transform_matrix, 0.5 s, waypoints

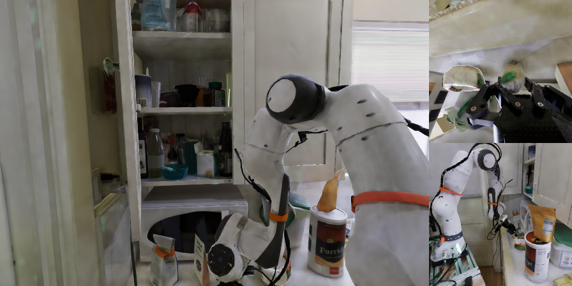R 502 -28 38, 53 -54 -65, 68 73 -6, 65. Camera -80 413 598, 85 -51 -10, -52 -86 -1
matrix: -0.510 0.681 0.526 0.502 0.414 0.730 -0.543 -0.028 -0.754 -0.059 -0.655 0.038; gripper: 0.065

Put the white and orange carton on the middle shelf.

matrix: -0.510 0.680 0.526 0.500 0.414 0.730 -0.543 -0.028 -0.754 -0.059 -0.654 0.041; gripper: 0.083
